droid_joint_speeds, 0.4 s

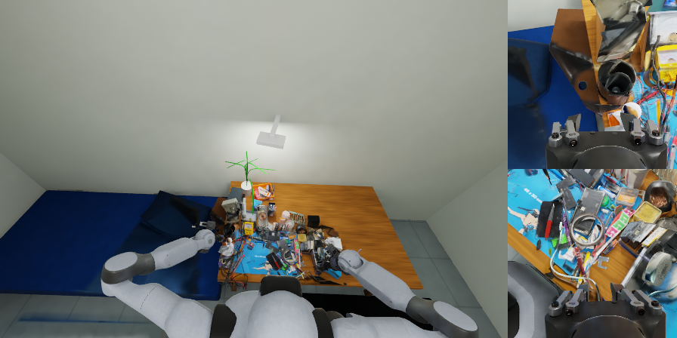R joints 56 3 -119 117 69 -41 -12, 343 -322 158, 24 23 -94, 62 -78 -3, 32. L joints -25 -22 86 -111 -115 24 -40, 488 278 167, 46 -6 -89, -13 -99 0, 60. Camera -48 72 1364, 69 -1 -72, 3 -100 3

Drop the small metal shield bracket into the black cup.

[-0.85, 1.36, 0.35, -0.56, 1.73, 0.43, 0.84, 0.65, -0.03, 1.07, 0.10, -0.53, 0.90, 0.02, 0.59, 0.00]
